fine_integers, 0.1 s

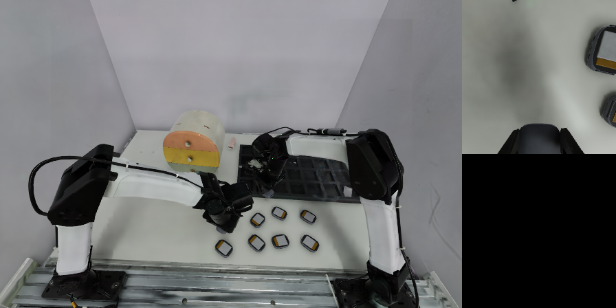R 335 -130 57, 6 11 -99, -73 69 3, 43. L 186 19 58, 30 -12 -94, -46 -89 -3, 40. Camera -174 2 672, 75 1 -66, 2 -100 2
33513,-13037,5709,-12004,27923,1203,4270,18551,1906,5810,29662,-7247,5087,4007

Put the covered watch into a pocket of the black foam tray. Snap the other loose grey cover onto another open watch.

36176,-15559,7218,-9238,28272,827,3650,20097,-2102,6603,29014,-8162,5034,3592
